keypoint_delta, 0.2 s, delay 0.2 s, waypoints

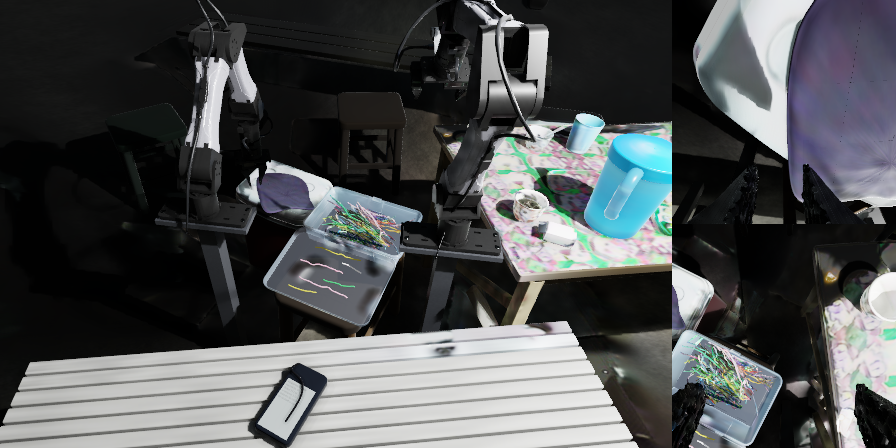R 234 472 974, 0 89 46, 100 1 -1, 92. L -244 815 1101, -1 100 -9, 97 3 23, 29. Camera 1229, 0 67 74, 100 0 0

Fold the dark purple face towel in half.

R501501500493498500502499501 L501527504496499518506501516
